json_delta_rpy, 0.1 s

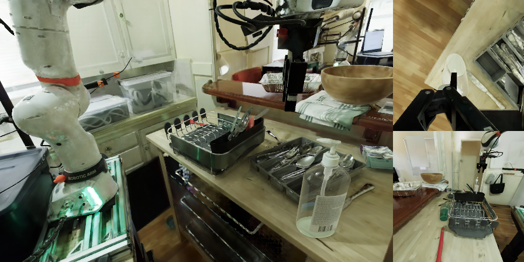R 515 -327 341, -3 2 -100, 65 76 0, 60. Camera 178 -643 496, 30 85 -43, 92 -38 -11

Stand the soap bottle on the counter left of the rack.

{"arm": {"position": {"x": 5.9, "y": -16.8, "z": -6.8}, "rotation": {"roll": -0.2, "pitch": -0.1, "yaw": -1.7}, "grip": 0.71}}
